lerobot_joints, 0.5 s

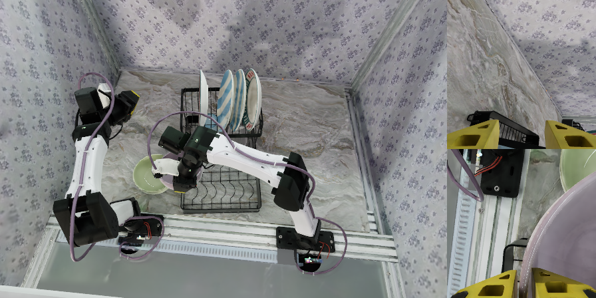R joints 71 116 112 -70 -20 -24, 91 137 172, -25 35 -90, 97 17 -20, 7. L joints 17 63 51 -17 35 -51, 351 323 257, 86 -30 -40, 23 -48 85, 27. Camera -195 -22 947, 49 3 -87, 9 -100 1
{"right_j1.pos": 70.7, "right_j2.pos": 116.2, "right_j3.pos": 112.2, "right_j4.pos": -70.2, "right_j5.pos": -20.5, "right_j6.pos": -23.9, "right_grip.pos": 8, "left_j1.pos": 17.3, "left_j2.pos": 63.0, "left_j3.pos": 51.4, "left_j4.pos": -16.9, "left_j5.pos": 34.9, "left_j6.pos": -50.6, "left_grip.pos": 29}

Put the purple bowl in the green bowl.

{"right_j1.pos": 73.3, "right_j2.pos": 127.6, "right_j3.pos": 126.0, "right_j4.pos": -63.9, "right_j5.pos": -16.3, "right_j6.pos": -28.8, "right_grip.pos": 0, "left_j1.pos": 17.3, "left_j2.pos": 63.0, "left_j3.pos": 51.4, "left_j4.pos": -16.9, "left_j5.pos": 34.9, "left_j6.pos": -50.6, "left_grip.pos": 30}
